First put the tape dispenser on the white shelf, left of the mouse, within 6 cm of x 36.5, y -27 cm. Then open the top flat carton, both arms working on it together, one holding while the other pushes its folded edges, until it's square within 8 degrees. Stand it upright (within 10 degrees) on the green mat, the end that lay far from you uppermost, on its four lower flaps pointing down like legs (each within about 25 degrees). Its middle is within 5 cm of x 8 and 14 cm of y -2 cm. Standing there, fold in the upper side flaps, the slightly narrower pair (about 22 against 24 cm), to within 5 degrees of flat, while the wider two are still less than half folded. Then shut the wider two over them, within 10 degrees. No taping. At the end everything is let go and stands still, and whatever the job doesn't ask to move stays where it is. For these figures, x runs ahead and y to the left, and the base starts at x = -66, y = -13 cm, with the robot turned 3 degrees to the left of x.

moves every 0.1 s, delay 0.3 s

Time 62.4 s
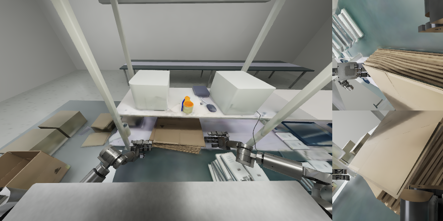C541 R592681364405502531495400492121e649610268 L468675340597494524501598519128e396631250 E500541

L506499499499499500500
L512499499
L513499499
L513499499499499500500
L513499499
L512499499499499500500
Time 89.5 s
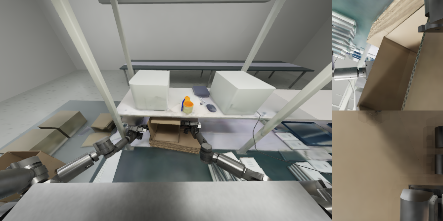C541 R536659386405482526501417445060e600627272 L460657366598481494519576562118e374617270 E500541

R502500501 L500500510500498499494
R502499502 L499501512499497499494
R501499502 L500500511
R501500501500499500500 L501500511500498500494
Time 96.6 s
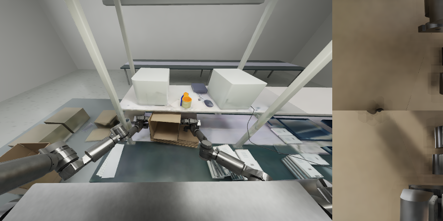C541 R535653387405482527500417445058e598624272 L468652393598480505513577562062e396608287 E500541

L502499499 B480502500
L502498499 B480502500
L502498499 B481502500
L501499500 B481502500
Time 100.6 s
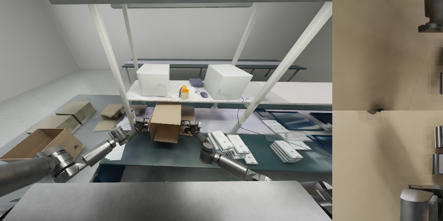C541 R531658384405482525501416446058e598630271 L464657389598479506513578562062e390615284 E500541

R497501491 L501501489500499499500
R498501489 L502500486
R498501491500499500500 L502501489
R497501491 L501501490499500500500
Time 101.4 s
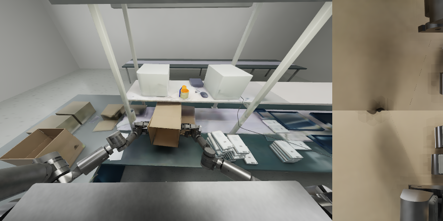C541 R531659377404482523502416446058e600632265 L464658380597479509511578561061e386619278 E500541

R497501491 L501501490
R498502491 L501502490
R498503489 L502503487499500500500
R498502492 L502502490
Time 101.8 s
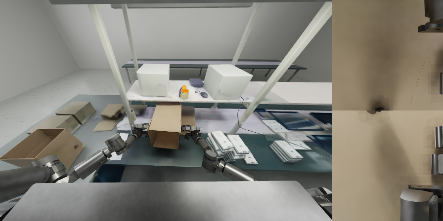C541 R531660373404483523503415447058e602633262 L464659376597479509511579560062e384621275 E500541

R498503492499498501500 L502503491
R497504490 L502505488
R498503493 L502503491
R498504493 L502504491499500499500
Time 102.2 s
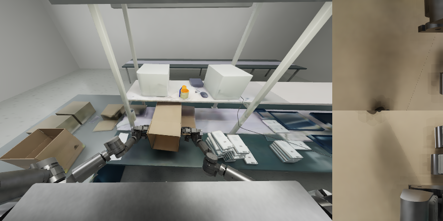C541 R531662369404483522503415448058e602634259 L464660372597479510511580560062e383622273 E500541

R497506491 L502506489
R497506489499499500500 L502507488499499500500
R498506489 L502507487
R498507490 L502507487
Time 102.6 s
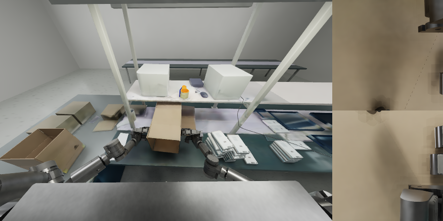C541 R531664366404483521504415448057e603634257 L464662368597479511511580559062e383624270 E500541

R498507489499499500500 L502507487
R498507489 L502507487499500500500
R498507490499498500500 L502507488
R498507489 L501507488
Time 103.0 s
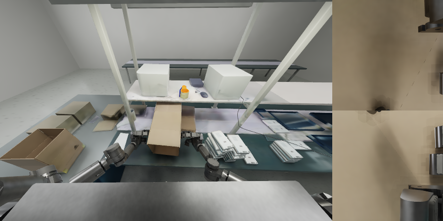C541 R531667361404483521504414449057e604635254 L464665363597479512510580559062e383626266 E500541

R498507489 L502507487499500500500
R497507489 L502507487
R498507489499499500500 L501507488
R498504494 L502503493
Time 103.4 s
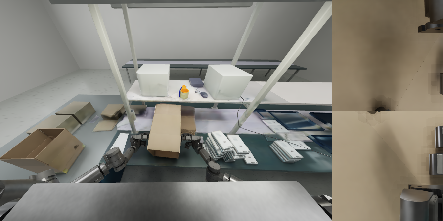C541 R531670357403484520505413451057e605636251 L464669358597479513510581558062e383627262 E500541

R498503494 L502503492499500500500
R498504492 L502505490
R498504493 L502504492
R498504494499499500500 L502503493
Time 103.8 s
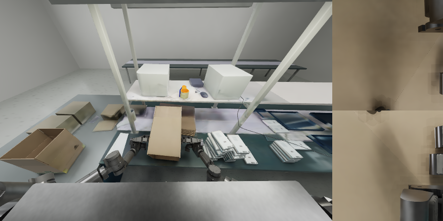C541 R530673353403484520505413451057e605636248 L464671354597480514509581557062e383629259 E500541

R498504494e504499500 L502503492499500499500
R498504494 L502504492
R498502495 L502502494
R501500497 L499500498
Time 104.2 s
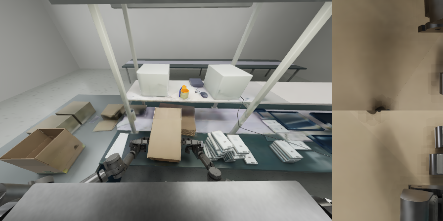C541 R530675351403484520505412452057e606636247 L464674351597480514509582557062e383629256 E500541

R503499498 L497500501
R503499498500501500500 L497500501
R503499499 L497500501
R503499499 L496500501500501500500
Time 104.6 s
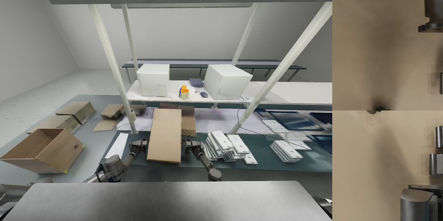C541 R531676349403484519505412452057e607636246 L464675349597479514510582556062e383630255 E500541

R503500499500501500500 L496499501
R502500499 L497499501
R502500499500501499500 L497500501500501500500
R503499499 L497500501
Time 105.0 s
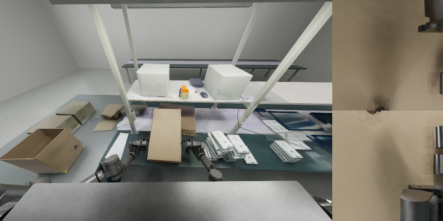C541 R531675348403483519506412452059e607636245 L463674350597478513511582556061e381629256 E500541

R502500499 L497500501
R501500500500501500500 L498500501
R502499500 L498500501
R502500499 L498500501
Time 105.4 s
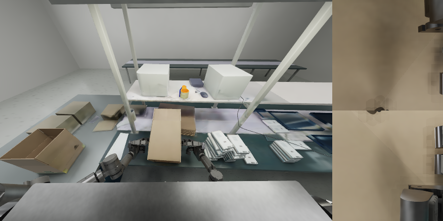C541 R532675348404483521505412452060e607636245 L462674350597478512512582556061e380629256 E500541

R502500500 L498500501
R502500500500501500500 L498499501500501500500
R502499499 L498499500
L497500501
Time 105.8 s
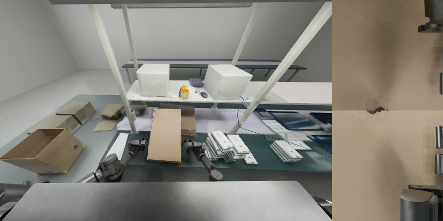C541 R533675348404484521504412452060e607636244 L461674350597478512512582556061e379628257 E500541

R501500500500501500500 L498500501
R502500500 L498500501
R502500500 L498500501
R501500499 L498499500
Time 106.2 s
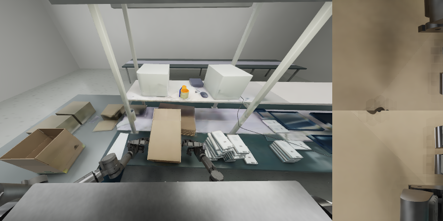C541 R533675347404484522504412452060e608636243 L460674351597478511512582556061e378628257 E500541

hold
hold
hold
hold
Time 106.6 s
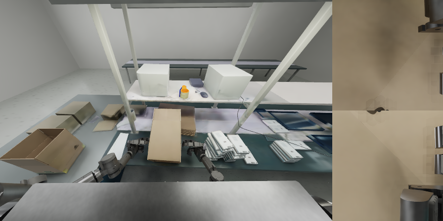C541 R534675347404484523503412452060e608636243 L459675351597478511512582556061e377627258 E500541

R500496505497501499500 L500497506497501501500
R500493510495502499500 L501495511495501501500
R501493510495502501500 L501493512496500500500
R500494509495501501500 L501493511495500500500
R500493511494501500500 L500493512494499501500
R500493510494501500500 L501494511495499501500
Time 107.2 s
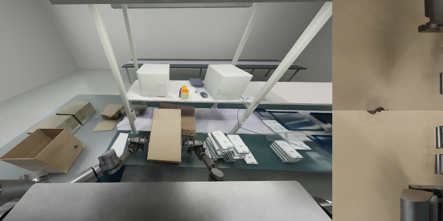C541 R535674350404487525501410456060e607636245 L460673353597479511512585552061e376625262 E500541

R500493510495501501500 L501494511495500500500
R500493510494501500500 L501493512494500500500
R500493509495501500500 L501493511495500500500
R500492510495502501500 L501494511495500501500
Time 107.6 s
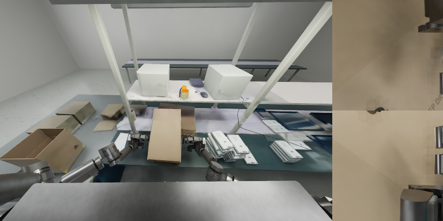C541 R535671354404489527500407464060e606636250 L460671358597482513511589545061e375622269 E500541

R500492511494501500500 L501494512494500501500
R500493510495501500500 L501493511495500500500
R500493510495501500500 L501493511495500500500
R500493510494501500500 L502493512494500501500
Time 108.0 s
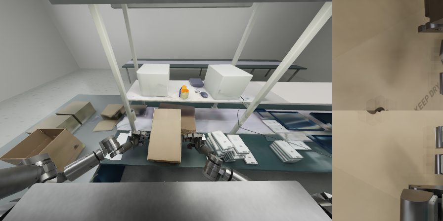C541 R535669358405492530500404472060e605635256 L460669363598484514510592537061e375618276 E500541

R500493509495501500500 L501494511495500500500
R499493510495501500500 L501494511495500500500
R500493511494501500500 L501493512494499501500
R500493509495501500500 L502493511495499500500
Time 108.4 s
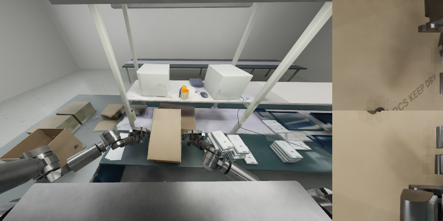C541 R535666362405495531499402480060e603633263 L460666367598486515509595529061e377613282 E500541

R500493509495501500500 L502494510495500500500
R500493511494501500500 L502493511495500501500
R500493510495501500500 L502493511495500501500
R499493509495501500500 L501494510495500500500
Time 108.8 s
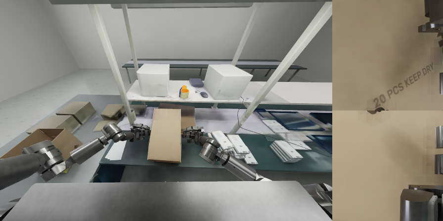C541 R535663366406498533498401488060e601630270 L461664372598488516508597521061e380610287 E500541

R499494508495501500500 L501494509496500500500
R499494508496501500500 L502495509496500500500
R500496506497501500500 L502496507497500500500
R499496505497501500500 L502495505497500500500
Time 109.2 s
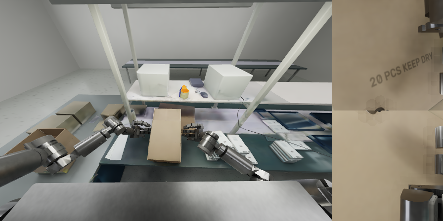C541 R535661371406501534498400496060e598627277 L461662376598491517507599513061e383606292 E500541

R498496505497500500500 L502496505497500501500
R498495505497500500500 L502496506497500500500
R499497504 L503497504
R497498504 L503497503499499500500
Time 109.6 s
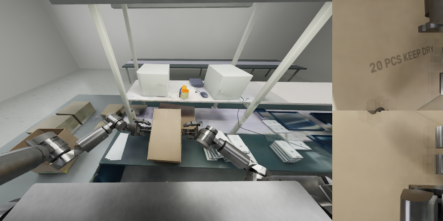C541 R534659373406503535497400501060e596624281 L462661379598492517507599508061e386603295 E500541

R496498503498500500500 L504497503498500501500
R496498502 L504498502
R497498502 L503497502
R498499501 L503499501
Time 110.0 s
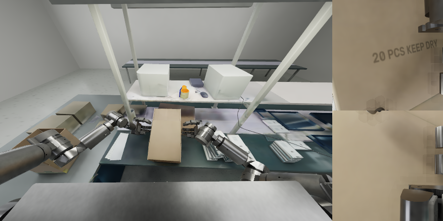C541 R534658375407504535497400504060e594622284 L463659381598493518506600505061e389601296 E500541

R497499501 L503499500
R497499501 L503499499
R497499500 L503499500
R497499500 L503499500
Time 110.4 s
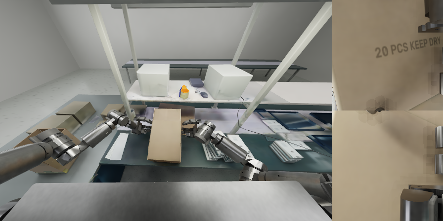C541 R532658376407505535497400505060e593621285 L464659381598493518506600504061e391600297 E500541

R497500501 L502499500
hold
R498499500 L502499500
R498499500 L503499500
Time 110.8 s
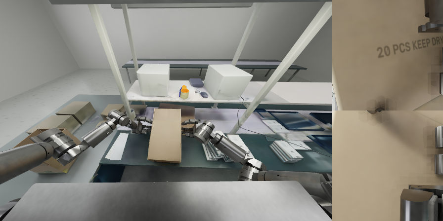C541 R531658376406505535497400505060e592621286 L465659381598493518506600504061e392600297 E500541

R498500500 L503499499
R497500500 L503499499
R497499500 L503499499
R497499500 L503499499
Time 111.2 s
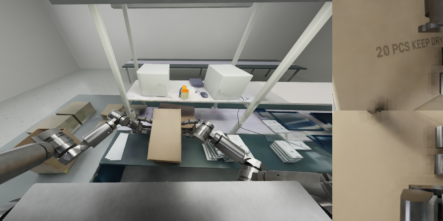C541 R531658376407505535496400505059e591620286 L465659381598494518505600504061e392600298 E500541

R497499500 L504499499
R497499500 L504499499
R497500500 L503498499
R498499500 L503498499
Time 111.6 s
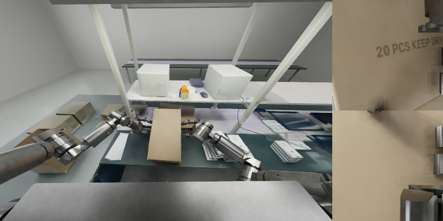C541 R531658376407506536495400505059e591620286 L465659381598495519505600504061e393600298 E500541

R498498500 L503499500
R498498500 L502499500
R498499500 L502498499
R498499500 L503498499
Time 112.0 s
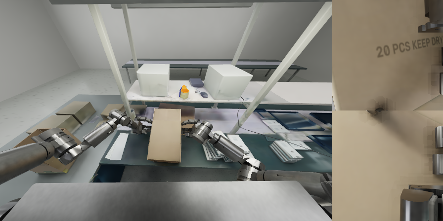C541 R531659376407507536495400505059e591620286 L466659382598495519505600504061e393600298 E500541

R498499500 L503499499
R498499500 L502499499
R498499500 L502499499
R498499500 L503499499
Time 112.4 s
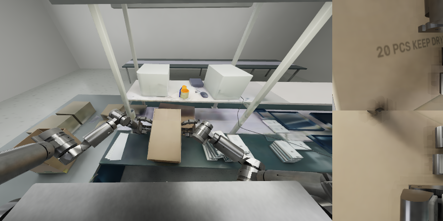C541 R531659376407507536495400505059e591620286 L466659382598495519505600504061e393600298 E500541

R498498500 L503498500
R498498500 L502498500
R498499500 L502499499
R498499500 L503499499
R498494497501500501500 L503493496501500499500
R498489495503500500500 L502488493503500499500
R498491497 L501491495
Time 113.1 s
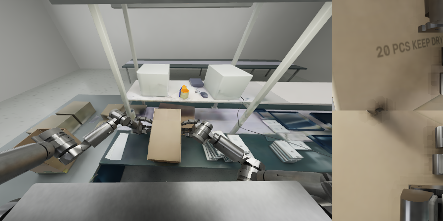C541 R531659376407507536495400505059e591620286 L466659382598495519504600504061e393600298 E500541

R497492496503499501500 L501492495503500499500
R497489495505499501500 L502488493504500499500
R498492496503500500500 L502492494503500500500
R498493495504500500500 L502492493504500499500
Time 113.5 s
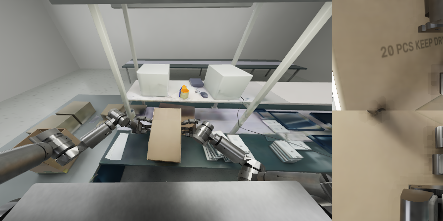C541 R531655375407506536495400502059e591621285 L465655380598493520505600508062e390601297 E500541

R497491493506499500500 L501489491506500499500
R497493495504499500500 L500492493504501500500
R497493494504499500500 L500493493504501499500
R496491492507500500500 L500490491507500499500
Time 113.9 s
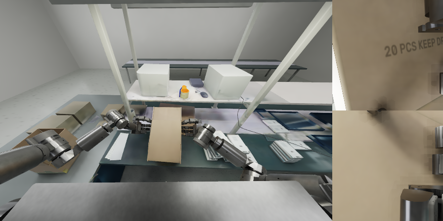C541 R530651373407503536494400495059e592623282 L465651378598492520505599514062e386602295 E500541

R497494494505500500500 L501494492505500500500
R497494493505499500500 L501494492505501499500
R496491491507499500500 L500490490507500499500
R497494493505499500500 L500493492505500500500
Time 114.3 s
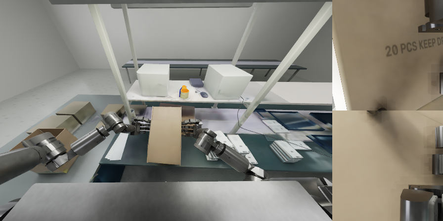C541 R529648370407501536494401487058e594626278 L464648375598490520505597522062e382604293 E500541

R497494493505499500500e495508485 L500493492505501499500
R496491491507500500500e493510480 L499491490507500499500
R496494493505500501500 L500494492505500500500
R496494493505499500500 L500494492505501499500
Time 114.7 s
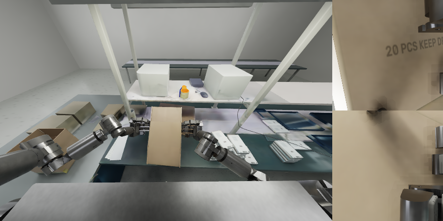C541 R529646367406498535494402479058e595628275 L464645372598488519506595530062e379606290 E500541

R496491492507499500500 L500491490508501499500
R497494494506499500500e494506483 L500493492506500500500
R497495493506499500500e491507480 L500493492505500499500
R495492491508500501500 L499491490507501499500
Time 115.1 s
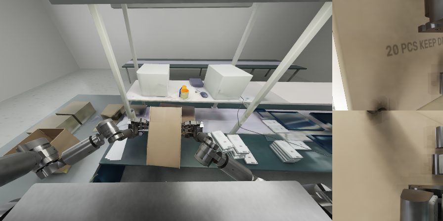C541 R528642364406496534493405470058e593631269 L463642368597486518506592539062e375608287 E500541

R496494493505500500500 L500494492506501499500
R496495492507499500500 L500495491508500499500
R494494491511499500500e498506476 L498493489511500499500
R495497493507499499500e492505479 L499496492507501500500
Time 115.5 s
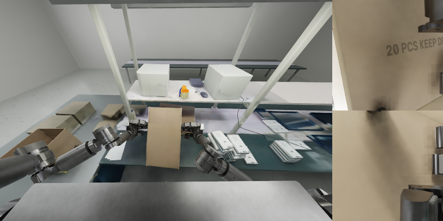C541 R527640361406492534494408461058e592634261 L462639365597484517506588548062e373610284 E500541

R495497493509499500500 L499497491509500500500
R493497491514499500500 L498495488514500499500
R495500493509499499500 L499499491508501499500
R496501493510499499500e498502482 L499501492509501499500
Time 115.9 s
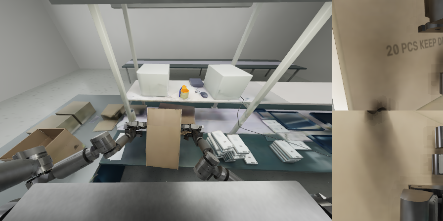C541 R525638359406488532494414449058e592636254 L460637362597482515506580559062e371613279 E500541

R494501490515499499500e500502480 L499501489515500499500
R494507488516499499500 L500507487516500500500
R496509490516499498500 L501508488516501500500
R497511491515499497500 L502510490515501500500
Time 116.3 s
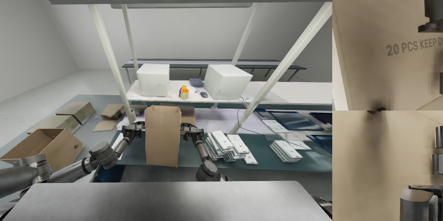C541 R524637356406483529494425434058e594637248 L459636359597478512506568573062e370618272 E500541

R498510493514499498500 L503512491514501500500
R498507495509499498500 L504507493509501500500
R498506496507499498500e497499503 L503506495507501501500
R498507497508499499500e494499505 L502508496508501500500
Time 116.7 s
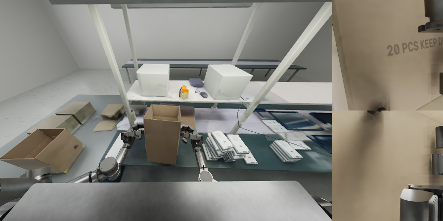C541 R523642352406477524494442419058e597637248 L458640355597475507507549587062e375625262 E500541

R497508497508500499500 L503508496508501500500
R497505498505500499500 L503505497505500500500
R498504498504499499500 L503504498503500500500
R498505498504499500500 L502505498504501500500
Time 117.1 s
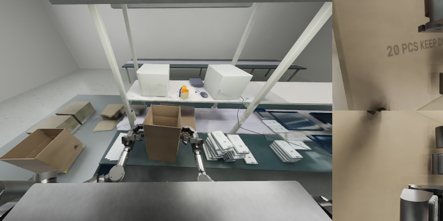C541 R523645350405475521493452412058e597636250 L458644353597474503507538592062e380627259 E500541

R498506499504500499500 L503506498504501500500
R498505499504500499500 L503505498504501500500
R498504499504499500500 L503504499504501500500
R498502499 L502502499
